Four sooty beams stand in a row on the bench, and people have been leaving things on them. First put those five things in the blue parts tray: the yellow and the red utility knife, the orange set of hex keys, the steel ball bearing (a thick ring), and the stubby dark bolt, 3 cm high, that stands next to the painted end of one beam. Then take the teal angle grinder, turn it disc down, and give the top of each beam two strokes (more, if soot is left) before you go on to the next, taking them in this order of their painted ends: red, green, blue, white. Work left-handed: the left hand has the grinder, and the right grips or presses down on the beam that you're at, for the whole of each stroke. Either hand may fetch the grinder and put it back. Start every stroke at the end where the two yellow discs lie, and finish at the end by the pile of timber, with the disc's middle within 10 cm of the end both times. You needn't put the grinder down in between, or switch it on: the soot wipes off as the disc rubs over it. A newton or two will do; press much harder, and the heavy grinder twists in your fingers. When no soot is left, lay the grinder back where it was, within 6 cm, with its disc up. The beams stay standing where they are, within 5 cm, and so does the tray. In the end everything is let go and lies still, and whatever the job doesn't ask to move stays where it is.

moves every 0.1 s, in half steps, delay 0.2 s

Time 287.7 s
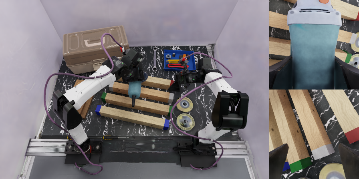C560 R551701374420552528555548569091 L502680371522581554596472504059

R491474527446540512500 L533502497455482465490
R491474527449540511500 L535500494456482463490
R491474527449540511500 L537498490454482462490
R491474527449540511500 L538494488453482460490
R490472528449540511500 L538492488452484459490
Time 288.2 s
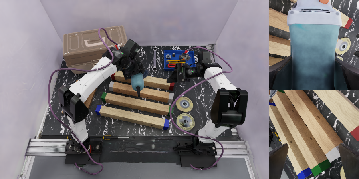C560 R550696378422555531563567539091 L503679377525585546589461524059

R491474529449540511500 L539490486451484456490
R491474527447540511500 L540490485451484456490
R492474528447540511500 L543488482449484455490
R490476528447540511500 L545486479447486454490
R488476527449540511500 L549482476446488451490
